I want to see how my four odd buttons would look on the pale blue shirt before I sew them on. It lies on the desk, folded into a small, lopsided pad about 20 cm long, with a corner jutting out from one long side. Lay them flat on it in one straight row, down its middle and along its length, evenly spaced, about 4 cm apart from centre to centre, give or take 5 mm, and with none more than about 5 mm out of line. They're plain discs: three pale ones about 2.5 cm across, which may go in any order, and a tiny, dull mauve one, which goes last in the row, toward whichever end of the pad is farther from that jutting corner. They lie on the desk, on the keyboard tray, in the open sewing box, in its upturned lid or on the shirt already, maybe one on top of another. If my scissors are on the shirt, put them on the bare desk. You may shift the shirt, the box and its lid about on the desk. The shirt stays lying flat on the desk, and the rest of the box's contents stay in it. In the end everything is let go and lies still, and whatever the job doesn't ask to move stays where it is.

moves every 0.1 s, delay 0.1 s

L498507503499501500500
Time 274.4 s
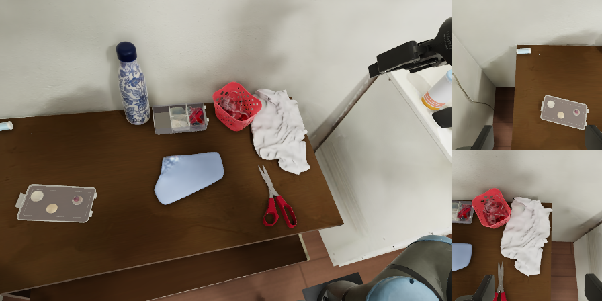C558 R588582350487588545596500528087 L393582296487588546597501525087

L494525512496503498500
L491553524492507497500
L493582535488510496500
L502607540485513496500
L516624539482515496500
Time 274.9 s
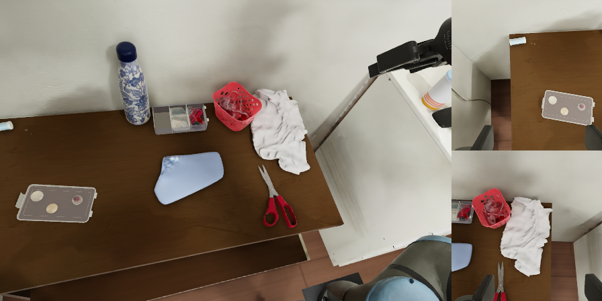C558 R588582350487588545596500528087 L391602305494593537599500516087

L532633531481516498500
L544632519481517499500
L551622506482516501500
L549604495484514501500
L542580488488511502500
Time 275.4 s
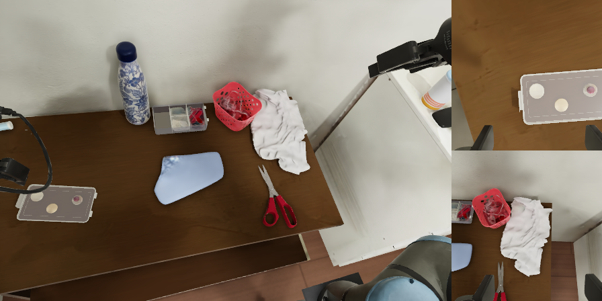C558 R588582350487588545596500528087 L407659315501600509600499492087

L527550489492507501500
L512522494497504501500
L503505499
hold
hold
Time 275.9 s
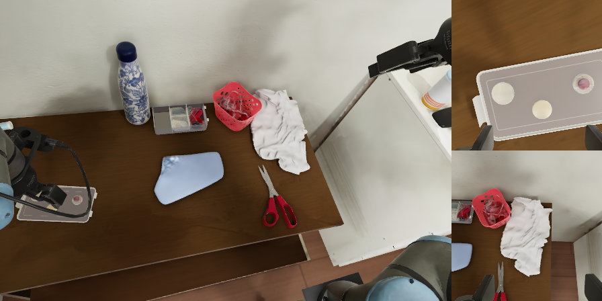C558 R588582350487588545596500528087 L416676312500600500599500483087

hold
L502503500500500500460
L503507501500500500460
L503508501500500500460
L503508501499500500461
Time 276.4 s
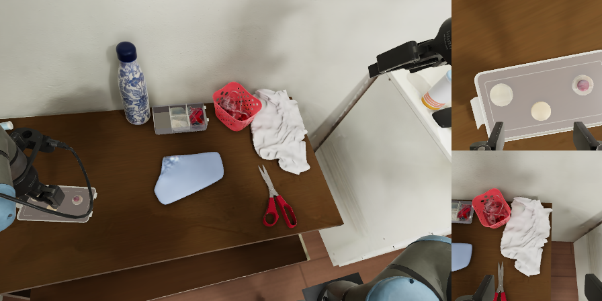C558 R588582350487588545596500528087 L416677312500600500598500483062

L503507500499500500476
L503508500500500500485
L501505501
L501506500
L501506500
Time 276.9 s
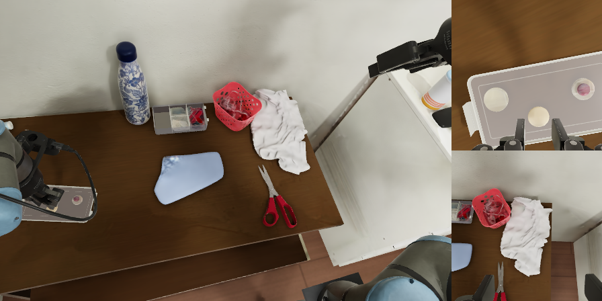C558 R588582350487588545596500528087 L417680312500600500598500483030

L502506500
L502506500
L501505500
L501505500
L501504500
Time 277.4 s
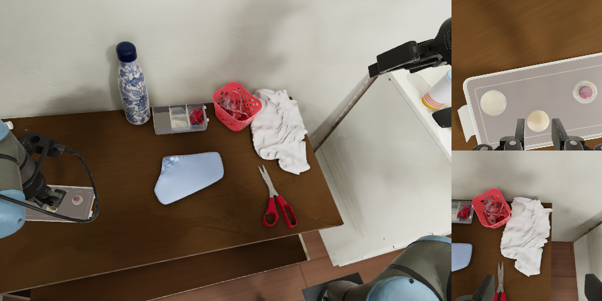C558 R588582350487588545596500528087 L417682312500600500598500483030

L501504500
L500504499
L500504499
L500504499
L500504500
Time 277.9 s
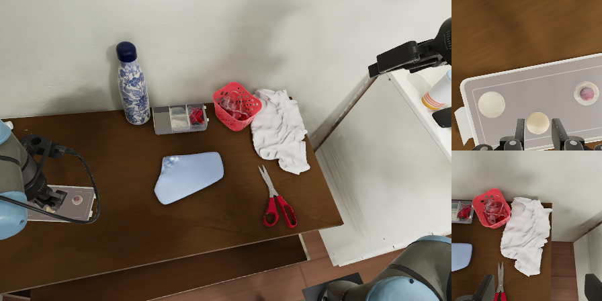C558 R588582350487588545596500528087 L418683312500600500598500483030

L500503500
L500503500
L500503499
L500504499
L500504499
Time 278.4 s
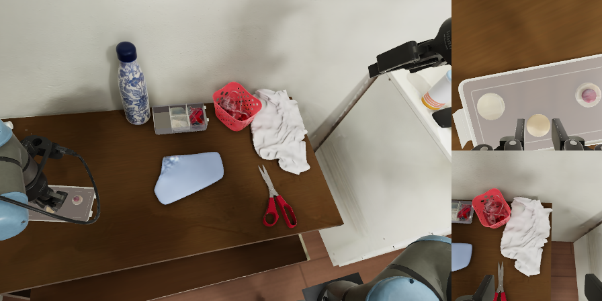C558 R588582350487588545596500528087 L418684312500600500598500483030

L500503500
L500503500
L500502500
hold
hold
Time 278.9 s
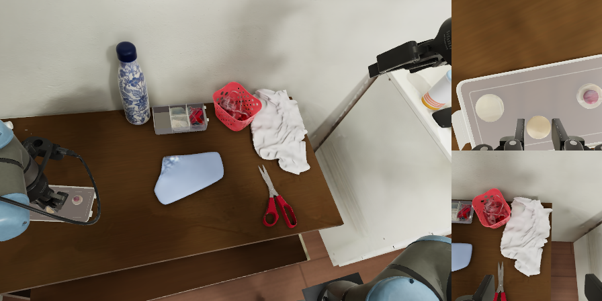C558 R588582350487588545596500528087 L418685312500600500598500483030

hold
hold
L500501500
hold
hold
hold
hold
hold
L500501500
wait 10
L500501500
hold
hold
hold
hold
hold
hold
L500501500
hold
hold
hold
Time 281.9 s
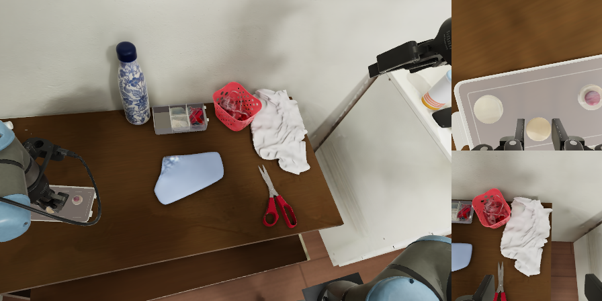C558 R588582350487588545596500528087 L418686312500600500598500483030

hold
hold
hold
hold
hold
hold
hold
hold
L500501500
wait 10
L500501500
hold
hold
hold
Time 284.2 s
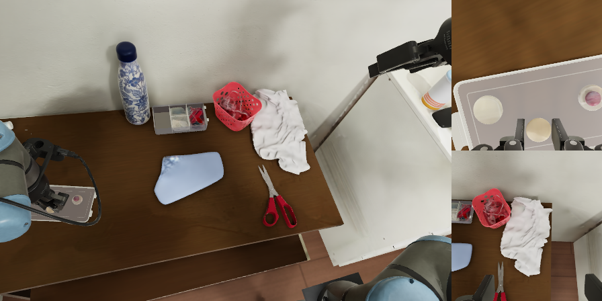C558 R588582350487588545596500528087 L418687312500600500598500483030

hold
hold
L500501499499500500470
L500500499499500500470
L501499499499500500471
L501498499500500500476
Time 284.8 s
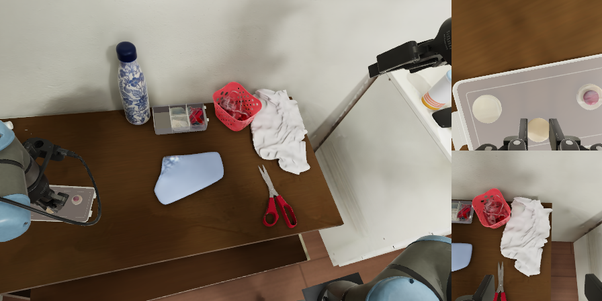C558 R588582350487588545596500528087 L418686312500600500599500483024

L501499499500500500476
L500497500500500500476
L500493500
L500486501
L501482502
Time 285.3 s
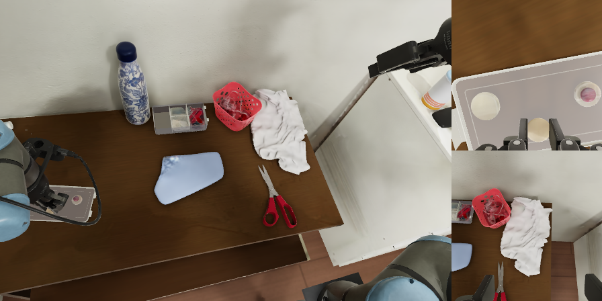C558 R588582350487588545596500528087 L418685312500600499599500483024

L502484502
L505486503
L506486504
L505490504
L502495502
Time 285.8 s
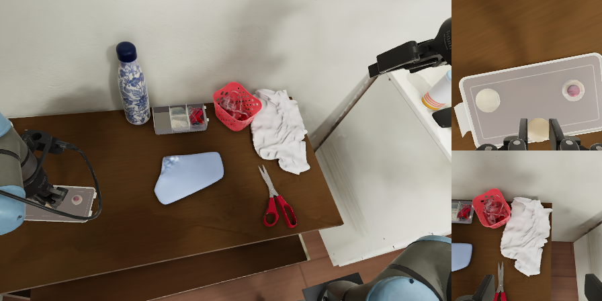C558 R588582350487588545596500528087 L420679312500600499599500483024

hold
hold
L504498505500502500490
L516497518500508500490
L535496534500517500490
L557497549500526500490
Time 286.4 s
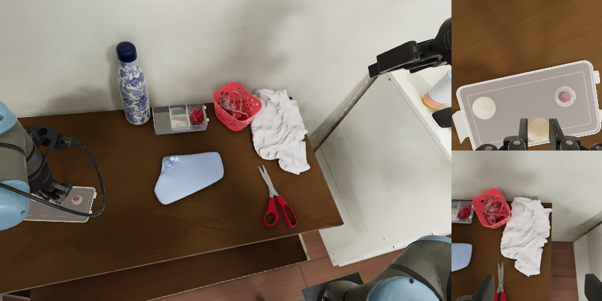C558 R588582350487588545596500528087 L423677316500600500597500477024

L578497556500532500490
L598499557500536500490
L614501551500538500490
L623503540500538500490
L623505527500535500490
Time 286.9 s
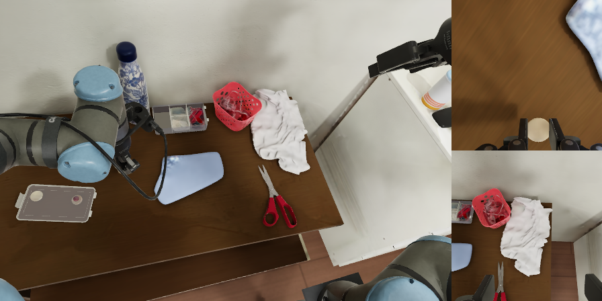C558 R588582350487588545596500528087 L464676340500600500573500432024

L612506514500530500490
L590507505500524500490
L559505500500516500490
L526503499499507500490
L506501499
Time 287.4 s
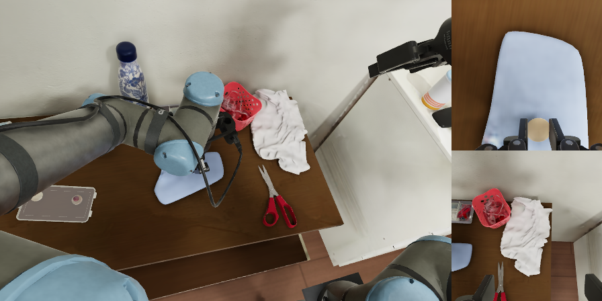C558 R588582350487588545596500528087 L505678344500600500542500409024

hold
hold
hold
L503505502
L506508503
L508508504
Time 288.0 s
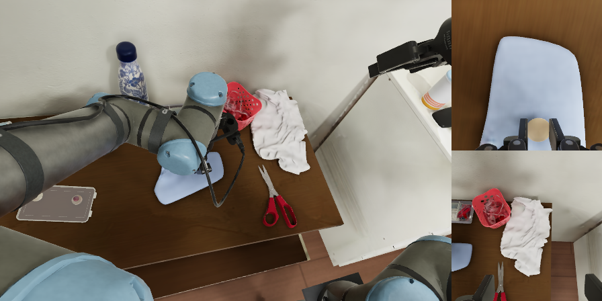C558 R588582350487588545596500528087 L506679344500600499541499409024

L506507502
L504508502
L503507501
L502507500
L502506500
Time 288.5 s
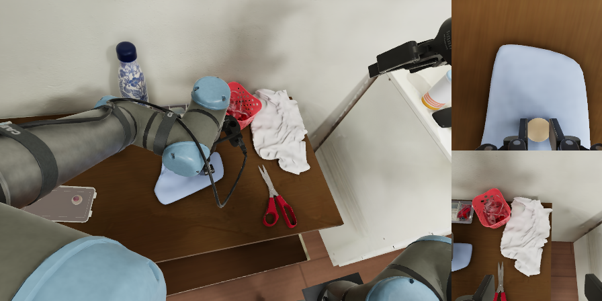C558 R588582350487588545596500528087 L508683345500600499541499409024

L501505500501500500514
L501504499500500500508
L500502499500500500508
hold
L500495500
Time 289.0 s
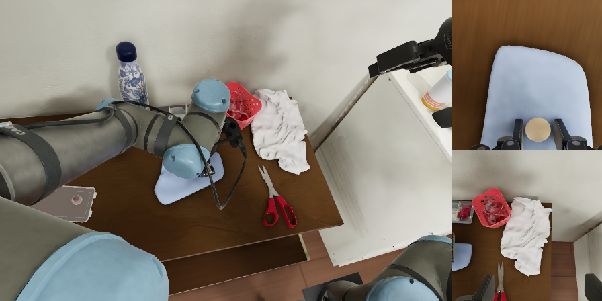C558 R588582350487588545596500528087 L508684345500600500541500409033

L500491500
L499488499500501500489
L499488500500501500489
L497489499500500500490
L495489499
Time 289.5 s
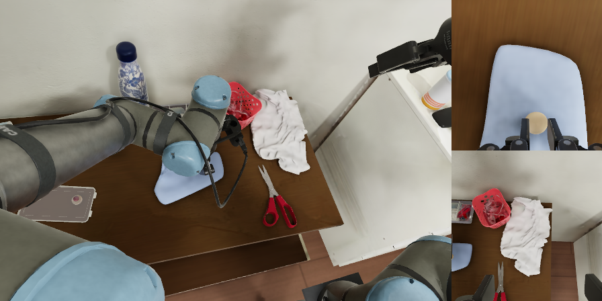C558 R588582350487588545596500528087 L508681345500600499541499409021

L496492500
L498497499
hold
hold
L487499500
L454497498
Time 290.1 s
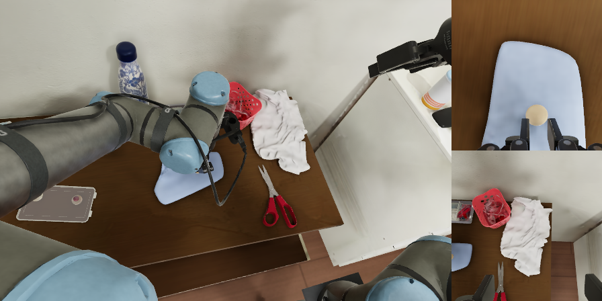C558 R588582350487588545596500528087 L506679345500600499541499409021

L410496493
L376495481
L363497464
L369500448
L387503440
